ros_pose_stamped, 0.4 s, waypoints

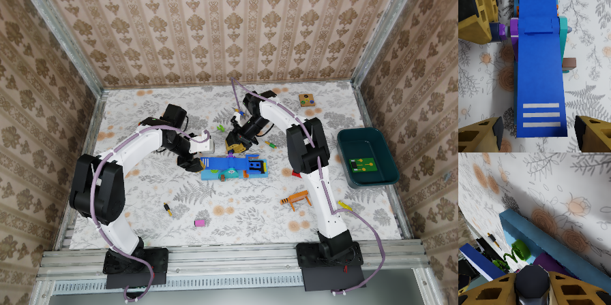R 373 -8 65, -35 67 -65, 1 -69 -72, 21. L 313 92 109, 1 -55 -83, -100 -2 0, 55. Camera -138 -9 939, 49 1 -87, -3 -100 -2
right_pose: {position: {x: 0.3729, y: -0.0084, z: 0.0645}, orientation: {x: -0.906, y: -0.074, z: 0.163, w: 0.384}}
right_gripper: {position: 0.0210}
left_pose: {position: {x: 0.3127, y: 0.0919, z: 0.1090}, orientation: {x: 0.682, y: -0.672, z: 0.206, w: 0.201}}
left_gripper: {position: 0.0554}

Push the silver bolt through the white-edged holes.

right_pose: {position: {x: 0.3661, y: -0.0085, z: 0.0648}, orientation: {x: -0.909, y: -0.077, z: 0.161, w: 0.376}}
right_gripper: {position: 0.0185}
left_pose: {position: {x: 0.3130, y: 0.0918, z: 0.1092}, orientation: {x: 0.682, y: -0.672, z: 0.206, w: 0.201}}
left_gripper: {position: 0.0555}
